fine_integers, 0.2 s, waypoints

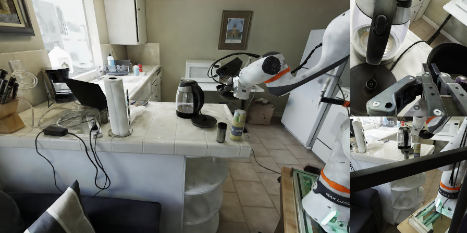R 521 -233 783, 63 -58 -52, -45 -81 36, 8. Camera 294 680 1045, 45 -79 -42, -87 -50 1
52075,-23326,78323,23149,-3618,10973,812

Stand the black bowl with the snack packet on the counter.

56708,-29859,73225,23720,-3489,11340,21
